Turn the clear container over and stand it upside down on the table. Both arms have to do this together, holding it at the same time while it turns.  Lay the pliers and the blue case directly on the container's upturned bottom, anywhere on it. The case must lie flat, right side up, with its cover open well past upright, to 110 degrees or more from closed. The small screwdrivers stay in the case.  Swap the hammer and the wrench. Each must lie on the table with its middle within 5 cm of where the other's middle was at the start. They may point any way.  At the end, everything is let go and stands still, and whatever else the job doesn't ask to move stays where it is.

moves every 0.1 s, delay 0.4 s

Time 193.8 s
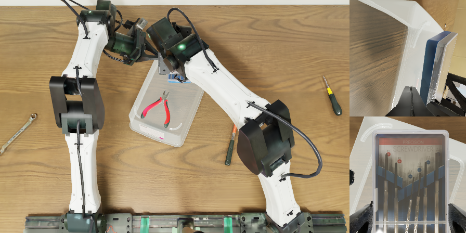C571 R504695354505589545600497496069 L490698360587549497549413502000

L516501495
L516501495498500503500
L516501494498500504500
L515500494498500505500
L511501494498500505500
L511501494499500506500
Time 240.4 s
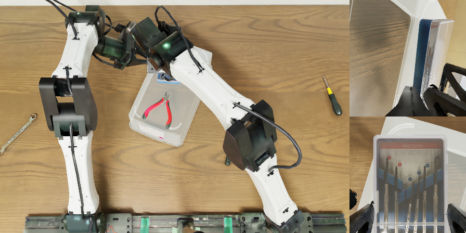C571 R496694354507589545600497491069 L484696356587549496549413501000

R500496500
R502495500
R505497499
R510500496499498499500
R514500495499497499500
R519499493499496499500
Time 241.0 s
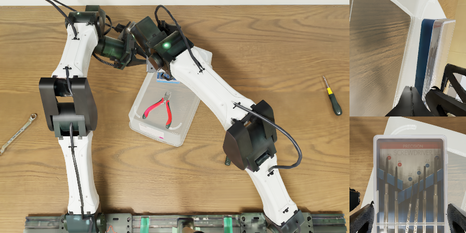C571 R496693355506589545600498491069 L484696356587549496549413501000

R522496495500497499500
R522496495 L507500507
R518497496499498498500 L513499513
R513498496 L517504516
R510499497 L521514511494500500500
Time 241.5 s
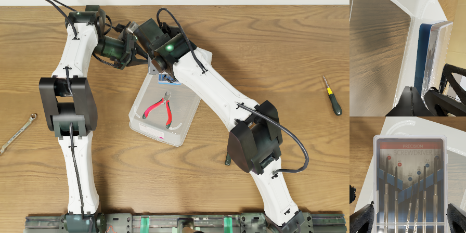C571 R497694353504589545600498494069 L484696356587549496549413501000

R509500497 L521521504493500500500
R508501498 L519522500493499500500
R509502498 L515517498494499501500
R509502498 L512516493491499501500
R509502498 L508512493493499501500
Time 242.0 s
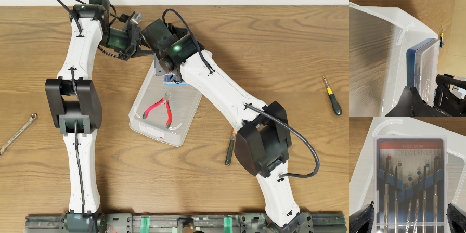C571 R501694353504589545600497496069 L488694362587549499549413496000

R509502498 L505512494494499501500
R509502498 L502511494494500501500
R508502498 L502508494495500501500
R508502498 L508507495496500500500
R507502498 L514507495497500500500
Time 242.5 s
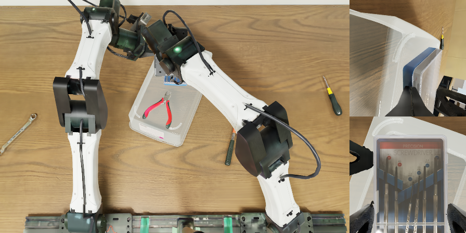C571 R501694353504589546600498496069 L493696363587549499549413498000

R505502499 L518507494496500500500
R502501499 L518504492496500501500
R499501499 L516503492496501502500
R496501497 L516504491496501502500
R495501497 L518503491497502502500
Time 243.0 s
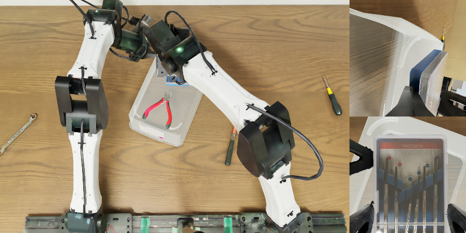C571 R502695353504589545600497496069 L495698364587549499549413499000

R495501498 L520503490497502502500
R495501498 L520503489497502501500
R494501498 L521504489497502501500
R492501498 L521504488497502501500
R491501497499498502500 L520504488497503501500
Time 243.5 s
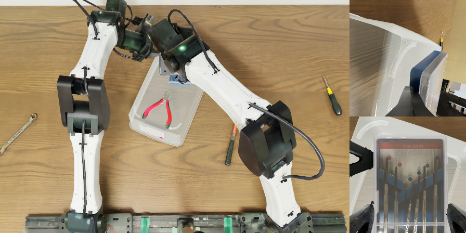C571 R505695353506589545600496494069 L497698364588548500548412501000

R490501497499498503500 L519504488496503502500
R490501497499497503500 L518503488497504501500
R490501497499497503500 L518503488497504501500
R491501497499498503500 L518503488498504501500
R491501497499498503500 L518503489498504501500
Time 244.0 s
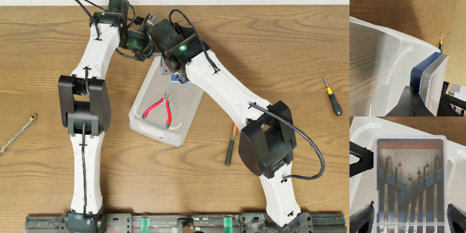C571 R506694354508588546600494493069 L498698365587549501548413501000

R491501497499498503500 L518503488497504501500
R491501497499498503500 L518503488497503501500
R491501497499498503500 L521503488498504501500
R491501497499498503500 L524504487497504501500
R491501497499498503500 L527504488497504501500
R491501497499498503500 L530505487497504501500
R491501497499497503500 L529505487498504501500
R490501497499497504500 L530505486498504501500
R487501495498496505500 L531506484497505501500
R487501495498496505500 L530506484496505501500
R486501494498495507500 L529506483497505500500
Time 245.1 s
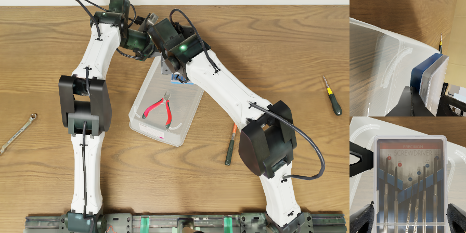C571 R506694354509588546599494492069 L499698365587549502549413502000

R486500494499495509500 L528506483497506500500
R486499493498495510500 L528506482497506500500
R486498493498495511500 L528505482497506500500
R486498493498495512500 L528505482497506500500
R485497493498495512500 L527506482496506500500
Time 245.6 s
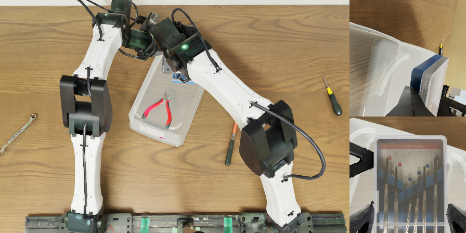C571 R507694355509588547599495491069 L500698366587549503549413502000

R485497493498495512500 L527506482496506500500
R485497493498495513500 L527506482497506500500
R485497493498495511500 L527506482497506500500
R485498493497495509500 L527506482496506500500
R485499493497495508500 L527506482496506500500
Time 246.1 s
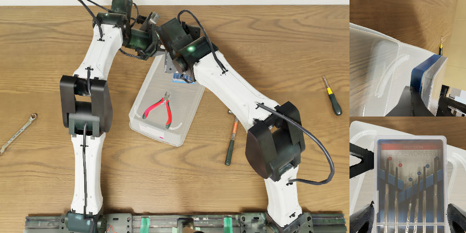C571 R508694355503588547600502491069 L500698366587550503549413502000

R485499493497495507500 L527506482497506500500
R485499493497495507500 L527506482497506500500
R485499493498495507500 L527506482497506500500
R485499493498495507500 L527506482496506500500
R485499493497495507500 L527506482496506500500
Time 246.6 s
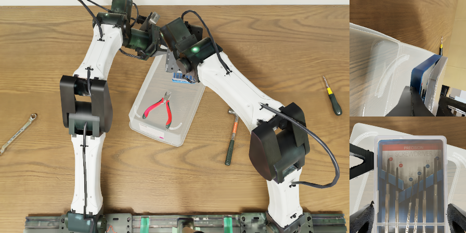C571 R508694355499588548599506491069 L500698366587550503550413502000

R485499493497495507500 L527506482497506500500
R485499493498495507500 L527506482497506500500
R485497493498495512500 L527506482496506500500
R486496493498495516500 L527506482496506500500
R486495493498495520500 L527506482497506500500
R487495492498495521500 L527506482497506500500
R487495492497495522500 L524506482496506500500
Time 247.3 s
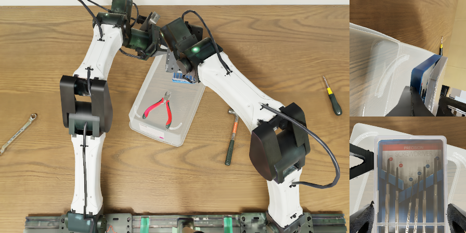C571 R508694355498588548599507491069 L500698366587550503550413502000

R488496492497495522500 L520505482496506500500
R489495492497494524500 L514504482497507499500
R489495492497494526500 L507503483497507499500
R490495492497495528500 L502502484497506499500
R493496492497496527500 L499502488499506498500
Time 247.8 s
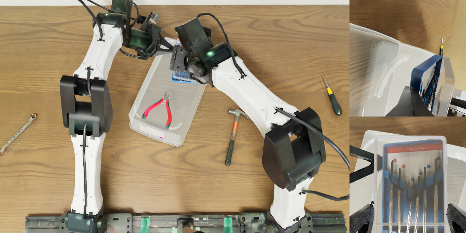C571 R508692355482585549596525491069 L500698366587550504550413502000

R497496491496497527500 L493501488499506497500
R501496492496498526500 L488500488500505496500
R505497493495499524500 L485498488501505495500
R510498494495501521500 L485496487501504495500
R513499496495503516500 L488495489501503495500
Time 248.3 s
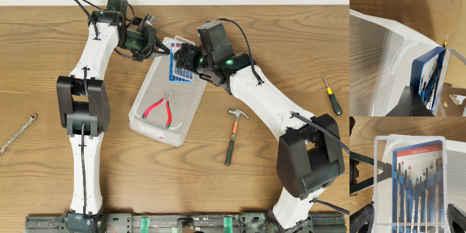C571 R507690355458576550586551496069 L497698364585552501552415503000

R514500497495504509500 L494491488501503496500
R516501501495505504500 L499487487501502497500
R516502503497506501500 L500485486501501497500
R517503505498507499500 L501483487
R518503506498507499500 L502481489502501497500
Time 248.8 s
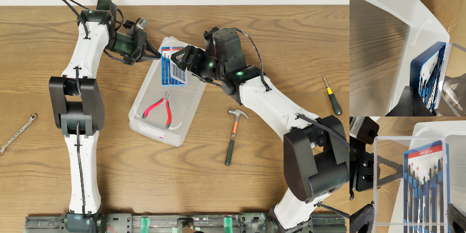C571 R503688352432558546565576501069 L490698360586552497552415503000

R517503507498507498500 L502480491503501497500
R515503507499507498500 L503480491502501497500
R511504505500505497500 L503481491502501498500
R507504504500504497500 L502484492502501498500
R505503503500503498500 L503486493502501498500
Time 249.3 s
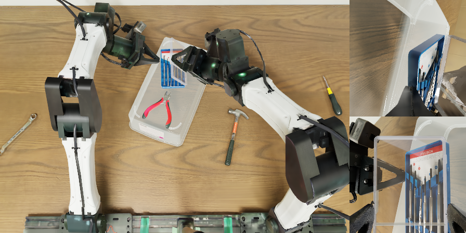C571 R504687351430556544562579499069 L489697356586551496551414504000

R504503502 L503488494
R503503501 L503490494
R501503501 L503489494
R501502500 L502489495
R500502500 L503489497502501498500
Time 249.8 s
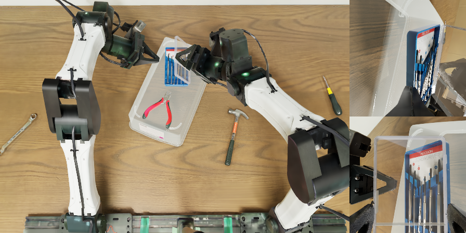C571 R506687352432557546563578496069 L489694355586551497551414503000

R500502500 L502492498
R500502500 L501498498
R500502500 L501501498
R500502500 L500502499
R500502500
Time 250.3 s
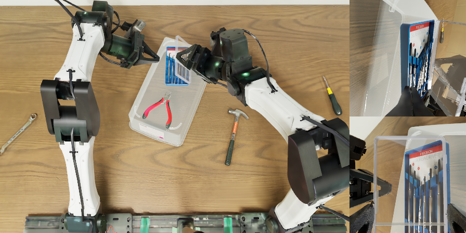C571 R506687352433557547563578496069 L489692354586550497550414502000

R500502500
R500502500
R500502500
R500502500
R500502500
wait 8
R500501500
R500499500
R500499500500499500523
R500499500500499500523
R499497501501499500514
R497497500
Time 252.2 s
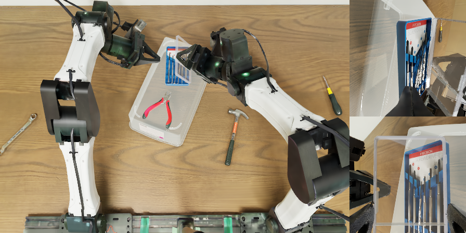C571 R506687352433557547563578496069 L490691354587550497550413501000

R496496500
R497496500
R505484499 L508499500
R514472498 L516499500
R516463500503498502500 L518499499
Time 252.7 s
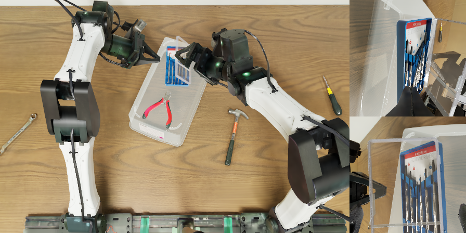C571 R508688352434559547564577494091 L490691354587550497550413501000

R524459500506498502500 L520496496
R528456498508497503500 L519494495496498500500
R533457495509497503500 L519491495497498500500
R534461491508497501500 L516485495496498501500
R534469485507496499500 L514481495496498501500
R530476484506496498500 L510480497
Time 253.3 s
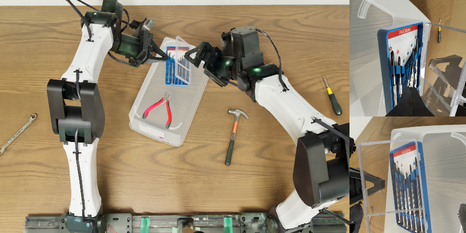C571 R516686351436563544565575488091 L496691355587549496549413499000

R529484480506496495500 L512479499
R528493474504496492500 L515480500
R528498471504497490500 L517482499
R530499472505498488500 L519489500
R532500472505499486500 L519493501
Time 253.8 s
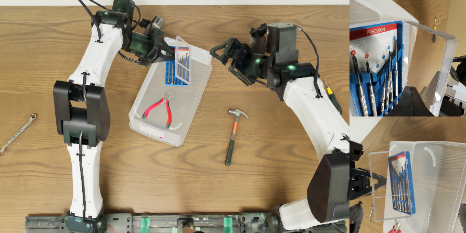C571 R532678348438563547566574488091 L503688354587549495549413501000

R533502474504499485500 L518497500
R534503474504499485500 L517503498
R535504474504499485500 L515509497498498502500
R535505474504500485500 L513514496497498502500
R534505474503500484500 L510516497497497503500
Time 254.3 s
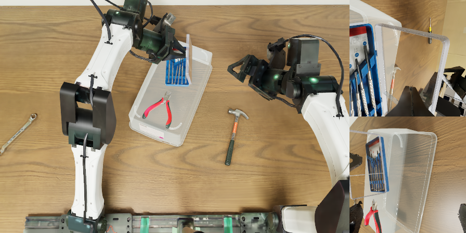C571 R544680336447572545575565486091 L511685354588548495548412500000

R534506473503499484500 L508517497497497503500
R535506474502499484500 L507517497496497503500
R535506474502499484500 L503512497497498503500
R535507473502499484500 L500509497497498503500
R534508473501499485500 L498509498497498503500
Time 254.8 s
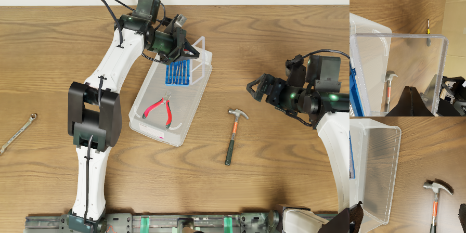C571 R559683325461580546585550484091 L519687355588548496548412498000

R534508472501499484500 L497509498498498502500
R534508473501499484500 L497508498498498502500
R534508472500499484500 L497508498498498502500
R534508472500499484500 L498504499
R534509472499498484500
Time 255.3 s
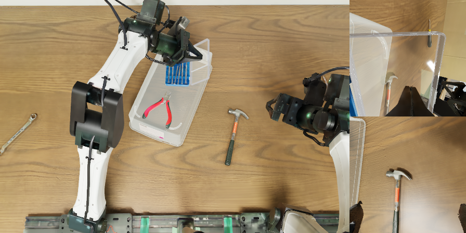C571 R573687314477586546592535481091 L521689354588548496548412499000

R531508473499498485500 L499498500
R522506481499497489500 L499496500
R517505484499497490500 L500496500
R515504485500497492500 L500497500
R515504485500498492500
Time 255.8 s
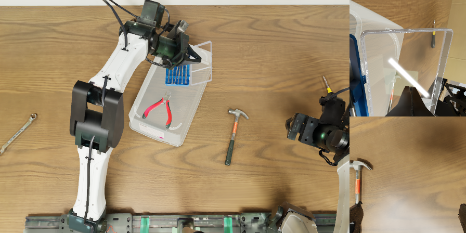C571 R587691303495589545596517478091 L520692354587549496550413503000

R512503488500498493500
R509503491500498494500
R508502492500498495500
R508501493501499495500
R507501494501499495500
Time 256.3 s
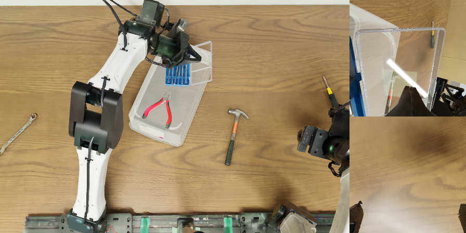C571 R595693297503590544597508477091 L520690354587549497549413502000

R507501495501499495500
R507500496501499496500
R505500497501499497500
R503499499501499497500
hold
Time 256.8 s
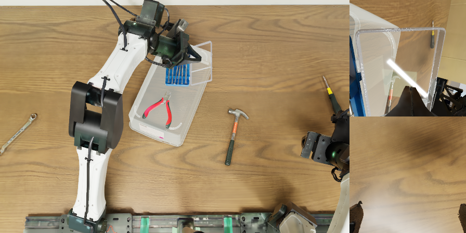C571 R598694293508590543597502478091 L520690354587549497549413502000

hold
hold
hold
hold
hold
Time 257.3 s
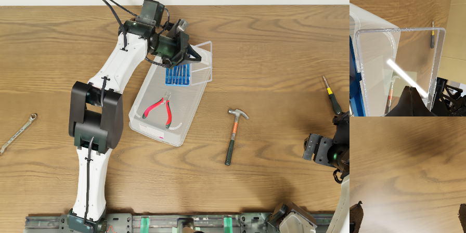C571 R600695292510590542597500477091 L520690354587549497549413502000

hold
hold
L483486500
L467472500
L456457499506502502536
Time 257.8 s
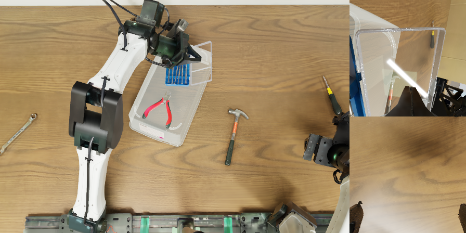C571 R600694292511589543598499478091 L520690354587549497549413502000

L449443504516503502536
L453448499520504503520
L458459496522505504500
L464472494519505505500
L463489492516505506500
L460503490513505508500
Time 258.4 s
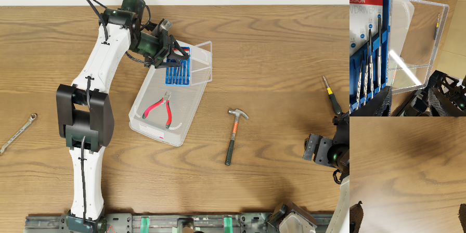C571 R600694292511589544598499478091 L506682349584553493554416508035

L458510488511504508500
L457512488511504508500
L457511487511504508500
L457510486511505508500
L457511485511505509500
